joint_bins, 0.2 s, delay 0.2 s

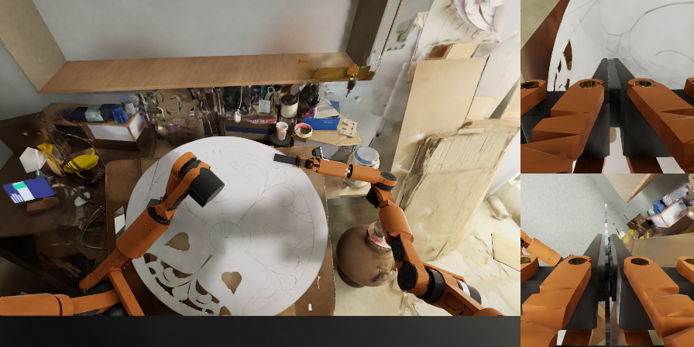R joints 136 -90 -69 -33 81 96 -61, 567 -59 293, 12 98 13, 76 0 -65, 3. L joints -110 -102 138 -100 18 136 -116, 428 284 143, 7 42 -91, 99 -17 0, 0. Torso joints 27. Base. Camera 57 -1 800, 66 -1 -75, 0 -100 1

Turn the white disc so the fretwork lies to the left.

112 128 141 137 141 126 113 0 112 125 115 145 118 119 133 0 128 128 128 128
